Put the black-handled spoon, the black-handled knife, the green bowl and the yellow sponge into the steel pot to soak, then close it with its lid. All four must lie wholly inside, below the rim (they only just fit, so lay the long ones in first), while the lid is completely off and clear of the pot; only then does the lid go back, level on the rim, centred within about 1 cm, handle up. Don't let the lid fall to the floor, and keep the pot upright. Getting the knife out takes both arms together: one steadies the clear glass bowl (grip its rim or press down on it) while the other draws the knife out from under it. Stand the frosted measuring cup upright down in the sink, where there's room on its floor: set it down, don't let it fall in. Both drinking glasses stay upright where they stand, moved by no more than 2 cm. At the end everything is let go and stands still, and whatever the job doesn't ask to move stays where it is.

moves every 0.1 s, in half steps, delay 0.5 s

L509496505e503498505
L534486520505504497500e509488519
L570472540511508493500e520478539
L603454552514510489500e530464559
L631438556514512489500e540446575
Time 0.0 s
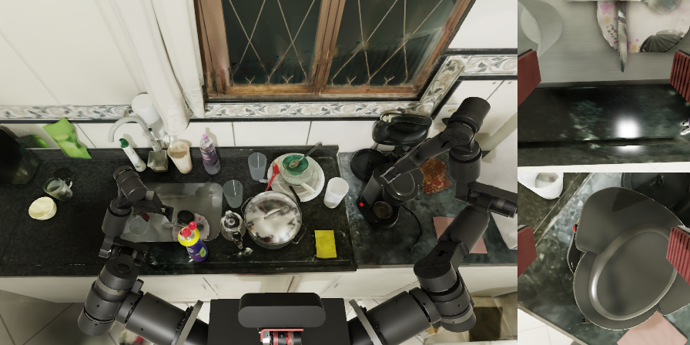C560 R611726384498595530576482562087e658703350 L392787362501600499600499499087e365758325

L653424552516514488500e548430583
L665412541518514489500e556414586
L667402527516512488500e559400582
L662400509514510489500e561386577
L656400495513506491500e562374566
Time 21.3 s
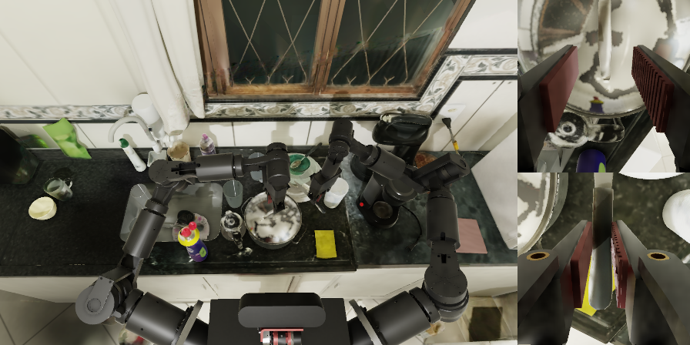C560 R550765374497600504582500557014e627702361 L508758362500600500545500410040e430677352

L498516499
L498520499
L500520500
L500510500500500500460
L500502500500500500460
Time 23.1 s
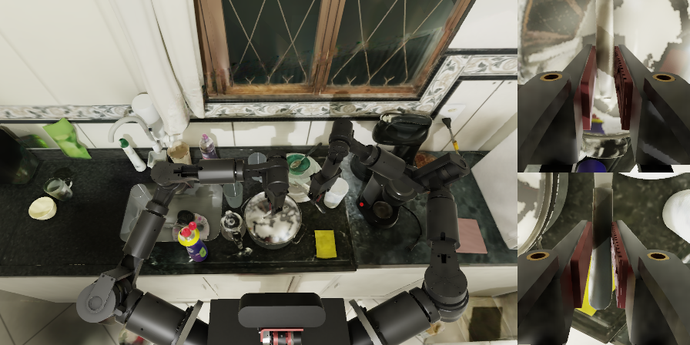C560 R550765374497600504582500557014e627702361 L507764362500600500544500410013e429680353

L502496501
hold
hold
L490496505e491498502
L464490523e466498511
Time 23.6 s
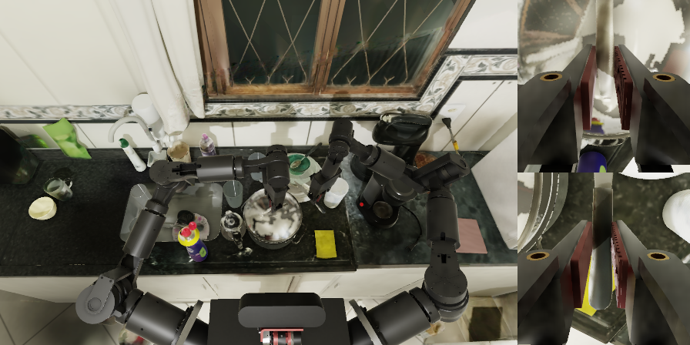C560 R550765374497600504582500557014e627702361 L507759363500600500544500410013e429678353

L427484543498500499490e431502521
L390478559497500497490e394504525
L358476568e366506523
L333476569e348508513
L317476560e338510497
L310480548e334512482
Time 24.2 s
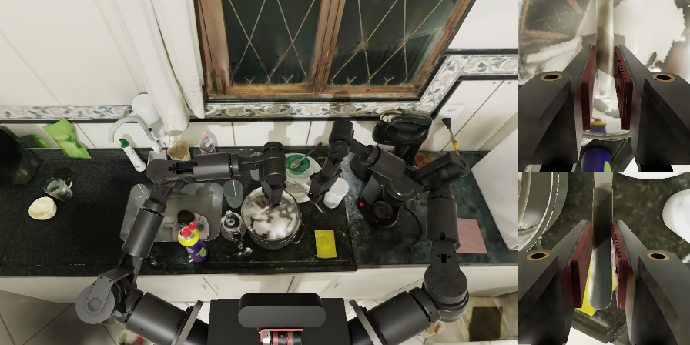C560 R550765374497600504582500557014e627702361 L501756366500600499543499410013e421677354

L312484534e341514467
L325488519502496501490e356512457
L350492507504496501490e380510454
L383494500e412508459
L430496498501496502490e448504472
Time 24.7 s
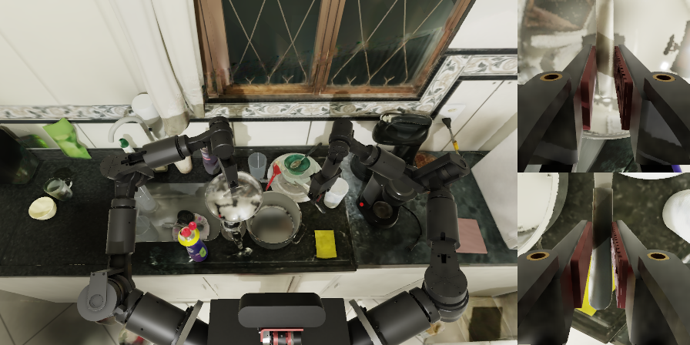C560 R550765374497600504582500557014e627702361 L459751382501600498542498409013e388679355

L473498500e482500490
L494500498
hold
hold
hold
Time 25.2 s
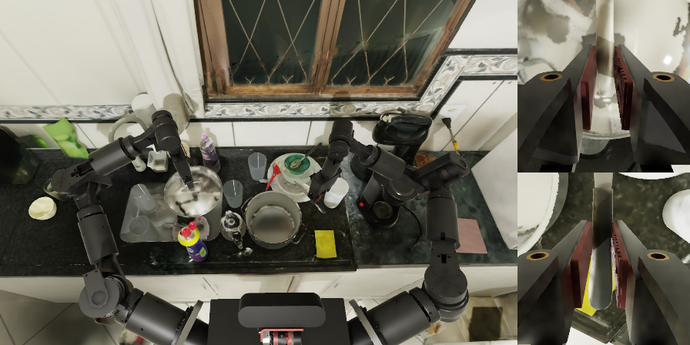C560 R550765374497600504582500557014e627702361 L424749384500600499544500410013e361682348

R494502498500496500490e496502501
R481502494499484502490e487504502
R462502489501468504490e478508504
R443504481503456505490e467510505
R431504473502448507490e461512505
R424502469502442509490e457514504
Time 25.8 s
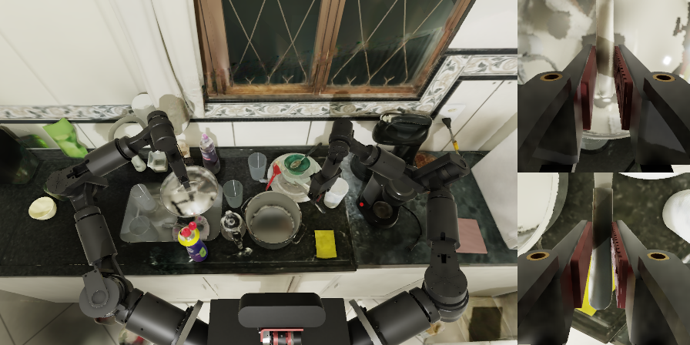C560 R550765374497600504582500557014e626702361 L424749383499600500544500410013e359682346

R422500466503440509490e455516503
R423500464505440510490e456514501
R427500464505446510490e458514500
R441498468504456507490e465512500
R454498474505464506490e471508500
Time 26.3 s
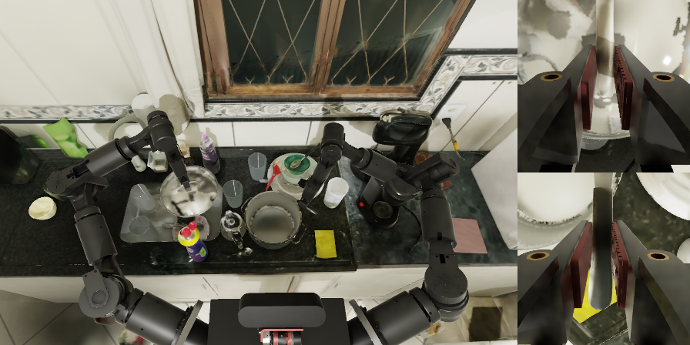C560 R536766369490599503550502587014e619704362 L424749383499600500544500410013e359682346

R472498483503480505490e484504499
R488500492499492502490e494502500
hold
hold
hold
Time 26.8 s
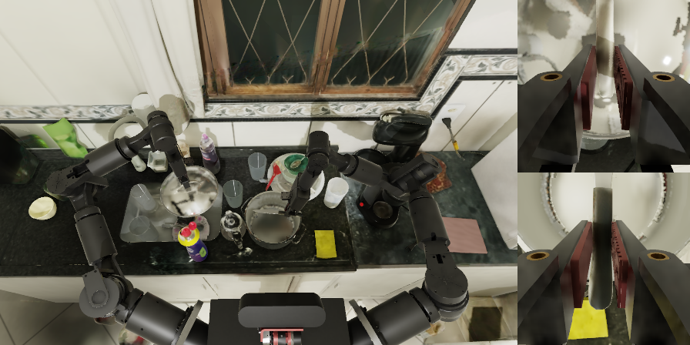C560 R519766360482598501504500600014e610707362 L424749383499600500544500410013e359682346

hold
R502512499
R504524499
R504528499
R502530499
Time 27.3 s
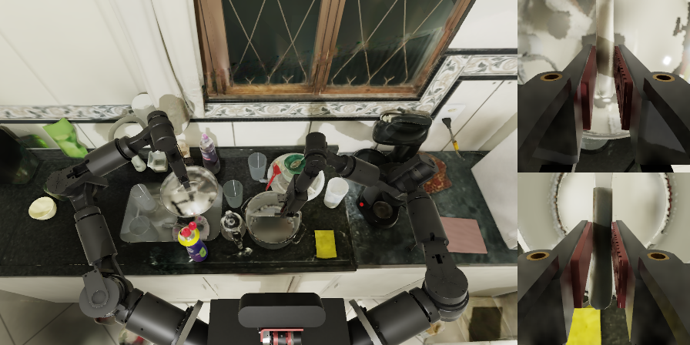C560 R518766360481598500502500600014e609708362 L424749383499600500545500410013e359682346

R501530498
R502530499
R502530501
R502530501
R500530500
R500530500
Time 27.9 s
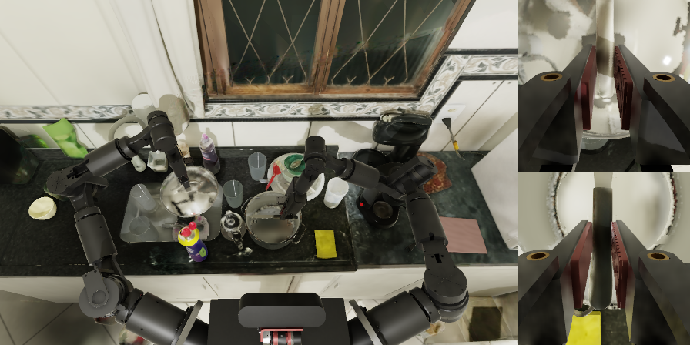C560 R518771360480598500502500600014e610711361 L424749383499600500545500410013e359682346

R500530500
R502530501
R502530499
R501530498
R500530500
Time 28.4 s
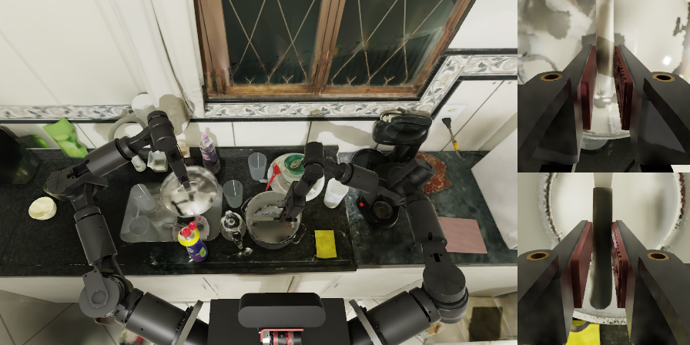C560 R518779360481598501502500600014e611715361 L424749383499600500545500410013e359682346

R502530501
R502532501
R501530498
R501530498
R502530501
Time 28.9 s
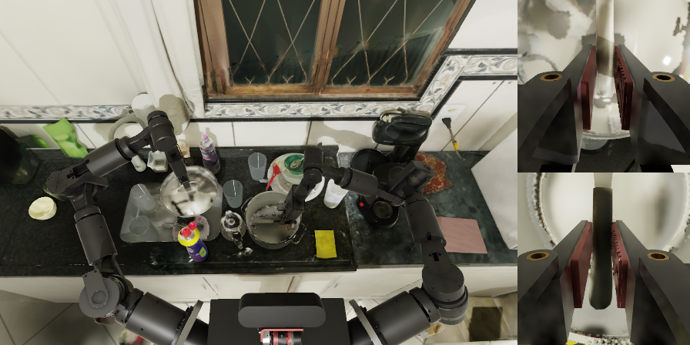C560 R518786360480598501502500600014e613718360 L424749383499600500545500410013e359682346

R500530500
R501530498
R501532498
R502530501
R502518501500502500514
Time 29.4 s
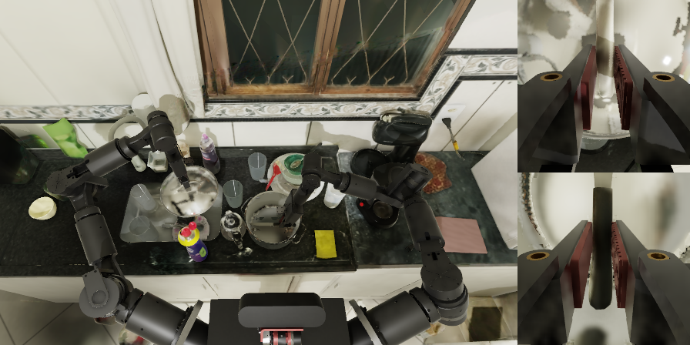C560 R518793360480598501502500600014e614722359 L424749383499600500545500410013e359682346

R500506500500502500513
R500502500500500500511
hold
hold
hold
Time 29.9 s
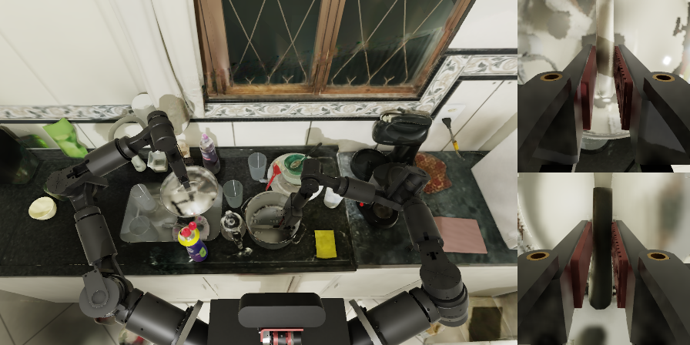C560 R518800360480598501502500600018e614725358 L424749383499600500545500410013e359682346

hold
R501490498
R500478500
R499472502
R500472500
R500472500
R500472500
R498472499502500501520
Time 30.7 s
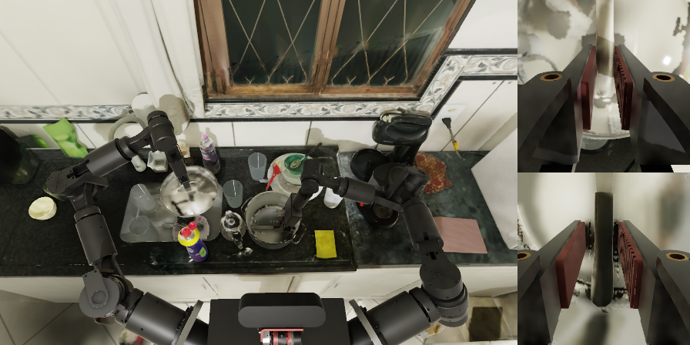C560 R519799359481598500502500600024e614724358 L424749383499600500545500410013e359682346

R498472499502500501520
R500472500500500500515
R499472502
R499472502
R500472500
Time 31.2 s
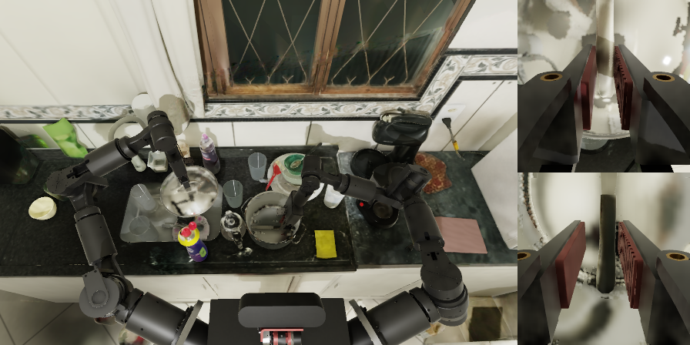C560 R519793359481598501502500600030e614722359 L424749383499600500545500410013e359682346

R500472500
R500472500
R500472500
R499472502
R499472502
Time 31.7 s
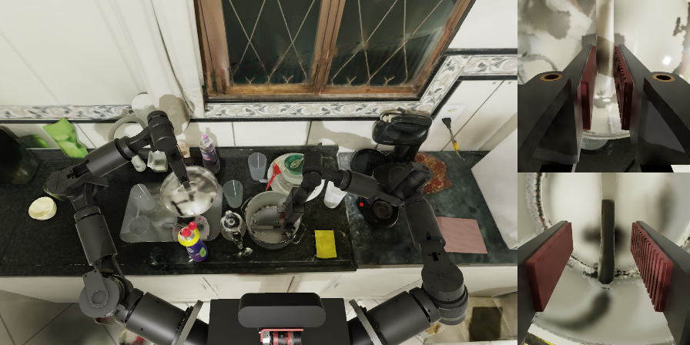C560 R519786359481598501502500600043e612718360 L424749383499600500545500410013e359682346

R500472500
R500472500
R498472499
R498482499
R500494500
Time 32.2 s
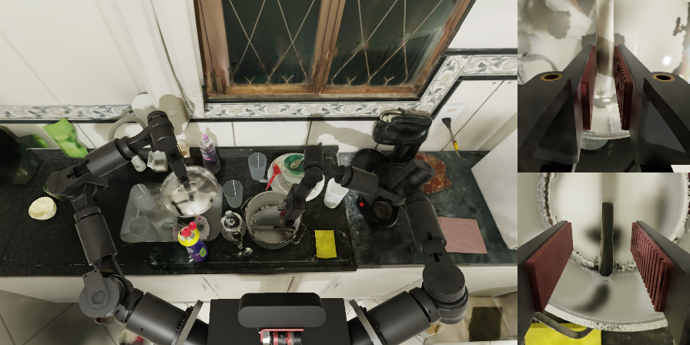C560 R519779359481598501502500600043e611715361 L424749383499600500545500410013e359682346

hold
hold
R499500504e498498499
R500500515502496499500e498496501
R500500529504492499500e499492502
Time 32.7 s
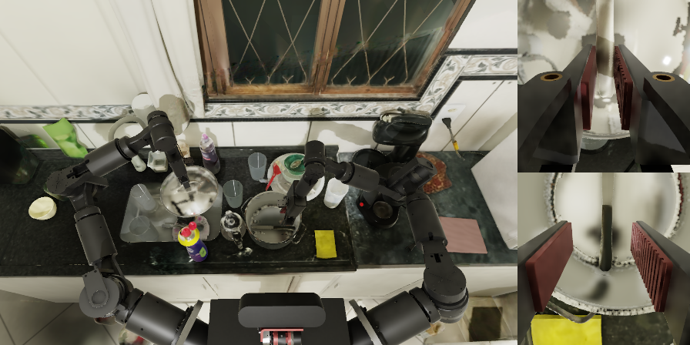C560 R518774359481598501502499600043e610712361 L424749383499600500545500410013e359682346

R501498546506490500500e501488502
R503500559509488498500e501486502
R505500573511484497500e499482502
R509498582512482495500e499480502
R516496593514482494500e501478502
R523496599514480494500e503476503
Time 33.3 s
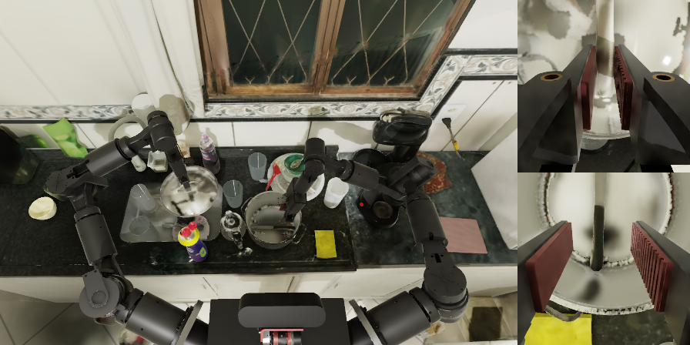C560 R518773366481598503495496600043e610710362 L424749383499600500545500410013e359682346

R527494604515480492500e504474501
R534492608516480490500e504474501
R541490608516480490500e504474501
R550488607516480490500e506474500
R554488604514480488500e506474500
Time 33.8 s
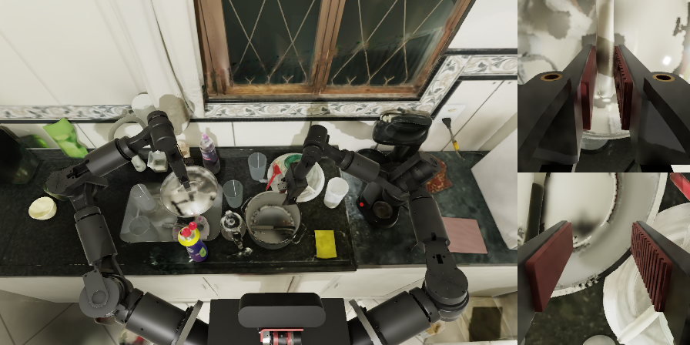C560 R522773389484598511474485595043e611705362 L424749383499600500545500410013e359682346

R556486598513482485500e502476501
R559484591512482487500e502478501
R557484582512484487500e506480500
R557486574510486488500e504480499
R549486560507488490500e502484499
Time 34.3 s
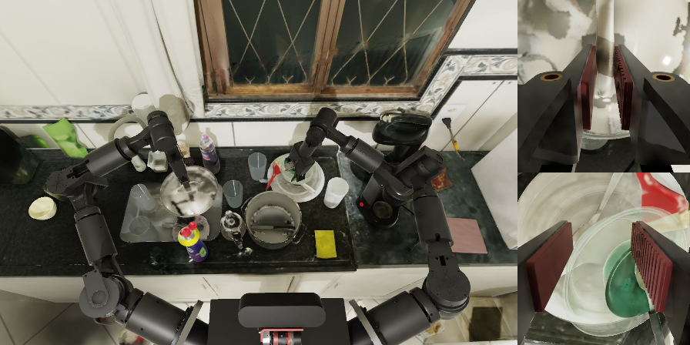C560 R532771413490597521454476586043e612699362 L424749383499600500545500410013e359682346

R543488546505492491500e500488500
R531490534504494493500e500490500
R519494520e500494500
R508498507e500498500
hold
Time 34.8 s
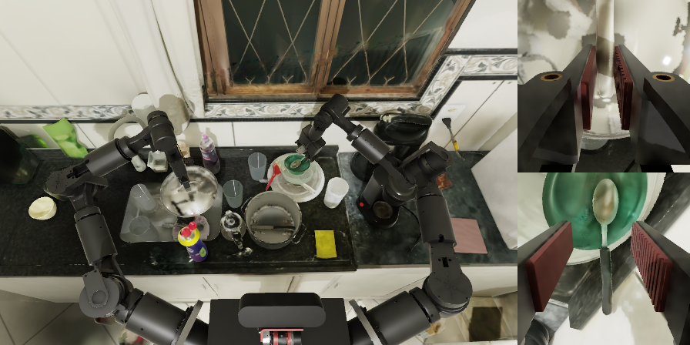C560 R547767434497595530438475574043e613694362 L424749383499600500545500410013e359682346

hold
hold
hold
R504508507501500498490
R509516513501502498490
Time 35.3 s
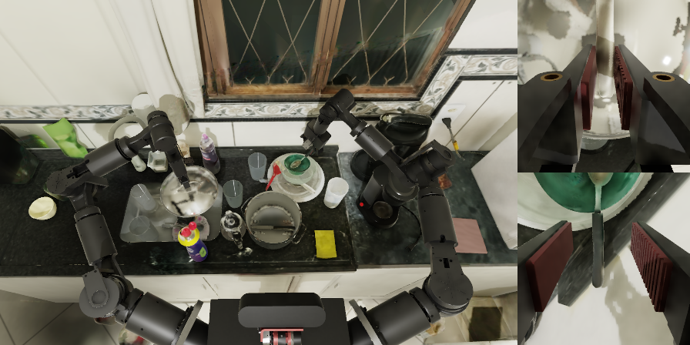C560 R550766438499595531436476573043e613693362 L424749383499600500545500410013e359682346

R512518514500504500492
R513518512
R515520513500502500500
R512520514500504500500
R512520514
R513520512498504499500
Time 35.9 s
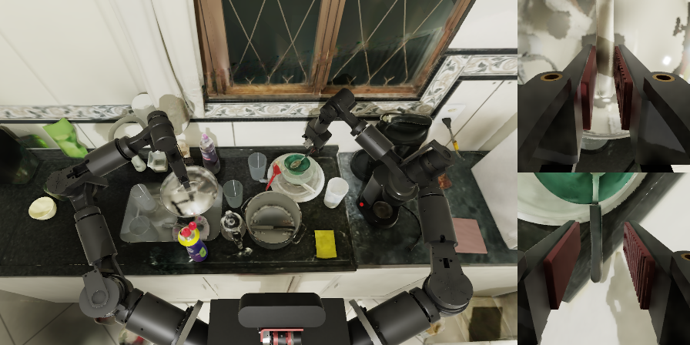C560 R551767441499595532437475573032e613694362 L424749383499600500545500410012e359682346

R513522512
R511522514
R509522513500502500500
R507522511
R507524511501502498500
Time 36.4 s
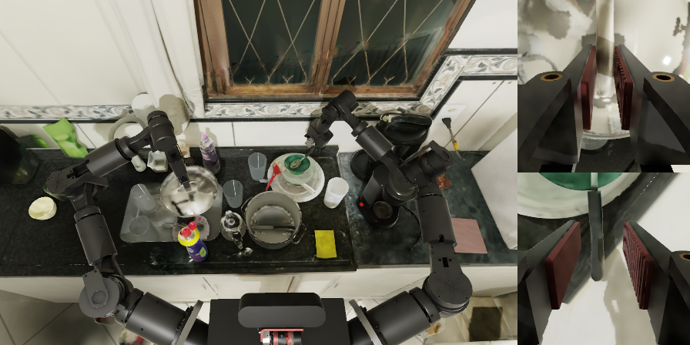C560 R555772444501595532439475575032e613695362 L424749383499600500545500410012e359682346

R505526510
R503526509
R503526509
R503526509500502500500
R502526507
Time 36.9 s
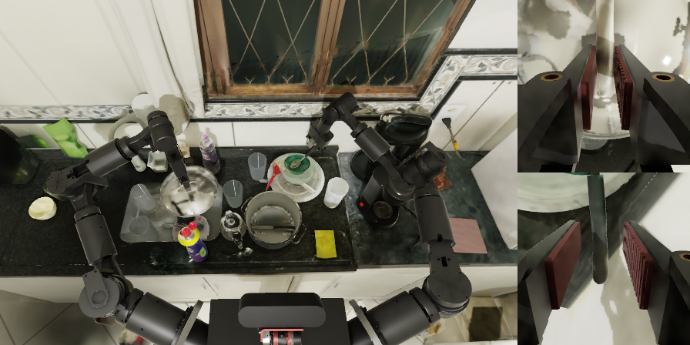C560 R558778448502595532440476576032e612698362 L424749383499600500545500410012e359682346

R501516502500500500468
R500504500500500500468
R500500500500500500479
R500500500500500500488
R500500500500500500488
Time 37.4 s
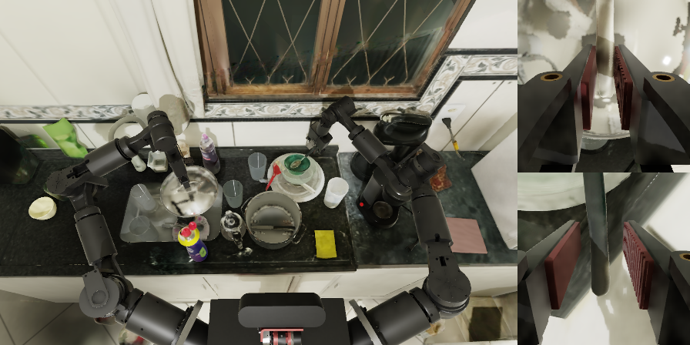C560 R558784450502595532441476577026e610700362 L424749383499600500545500410012e359682346

R498500499500500500488
R502488501
R504476501
R504472501
R502470499498500501490
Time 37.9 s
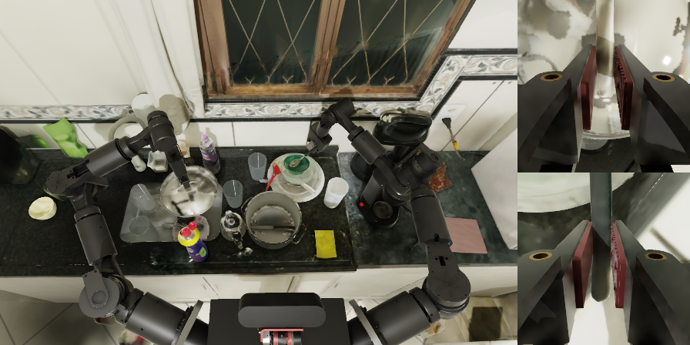C560 R558785450502595532440476576013e610700362 L424749383499600500545500410012e359682346

R502482499
R501482498
R501476496499500502490
R501482498
R501482498498498501490
R502476494495498503490
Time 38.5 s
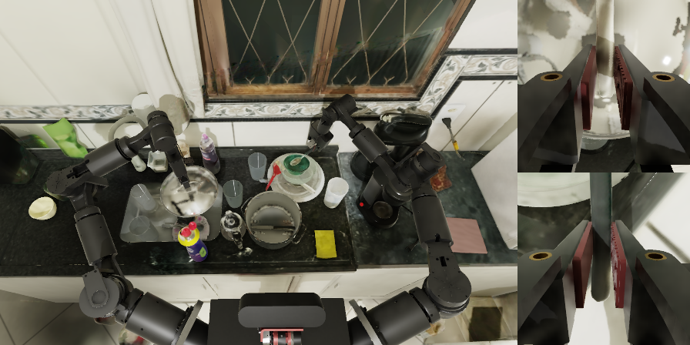C560 R559780450502595531440476577013e610698362 L424749383499600500545500410012e359682346

R500470494494500505490
R500470494494500505490
R499482496
R499484496
R500478492497498503490
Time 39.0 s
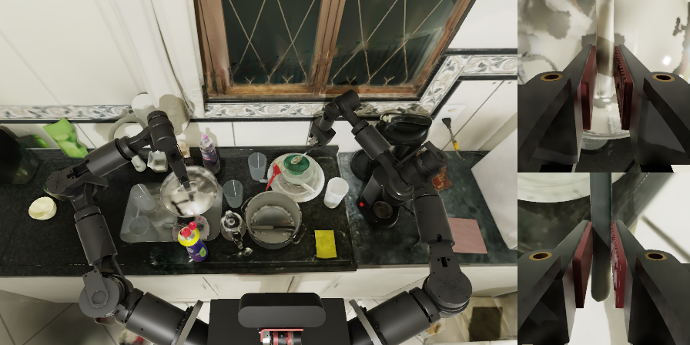C560 R559775449501596529440477576013e611696362 L424749383499600500545500410012e359682346

R502484494
R501482496497500503490
R500476494495500503490
R499482496
R499494498
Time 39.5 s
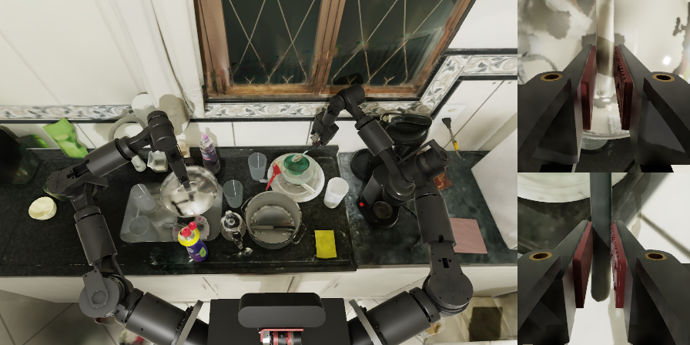C560 R560770447498597525440479577013e610693362 L424749383499600500545500410012e359682346

hold
hold
hold
R496500499e496500501
R486500492499502502490e496500501
